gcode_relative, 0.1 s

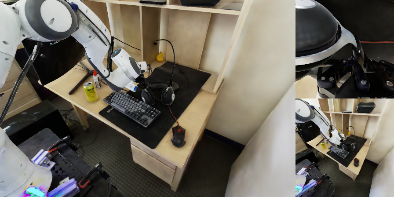R 743 4 39, 50 -20 -84, 21 97 -11, 18. Camera 91 -471 621, 62 45 -65, 58 -81 -2

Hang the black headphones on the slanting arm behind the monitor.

G91 G1 X-1.1 Y1.6 Z15.6 A0.2 B0.0 C0.1 S0.0
